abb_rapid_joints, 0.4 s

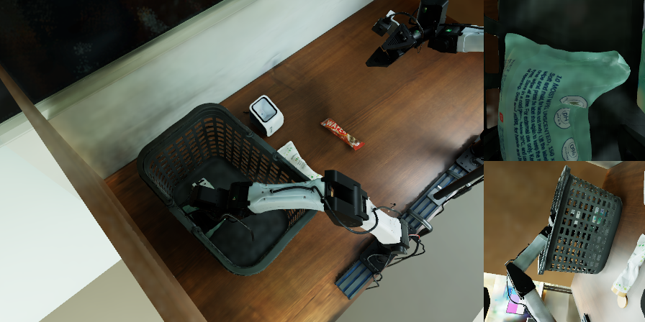R joints 4 99 71 12 -72 58, 413 -49 298, 21 97 -8, 26 -14 -96, 100. L joints 41 135 109 -38 4 40, 420 621 52, 37 25 -89, 8 -97 -24, 76. Camera 121 720 1011, 35 -28 -89, -64 -77 -1
T_ROB_R: MoveAbsJ [4.4,99.3,70.8,11.7,-72.1,58.0], vmax, fine, tool0;
T_ROB_R: g_MoveTo 100.0;
T_ROB_L: MoveAbsJ [41.4,134.6,108.8,-37.6,3.5,39.9], vmax, fine, tool0;
T_ROB_L: g_MoveTo 76.2;

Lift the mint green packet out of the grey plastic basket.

T_ROB_R: g_MoveTo 100.6;
T_ROB_L: MoveAbsJ [41.0,134.9,108.8,-36.5,3.7,39.7], vmax, fine, tool0;
